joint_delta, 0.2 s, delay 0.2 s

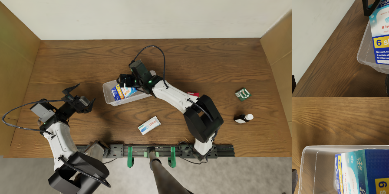R joints 42 113 81 -11 -16 39, 370 139 135, 32 67 -67, 26 -74 -62, 93. L joints 46 66 38 -26 68 94, 276 321 203, 83 -46 -31, -54 -56 -63, 94. Camera 42 19 838, 32 1 -95, 0 -100 -1

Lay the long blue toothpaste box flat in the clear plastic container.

R468541435572466467501 L500500500500500500501
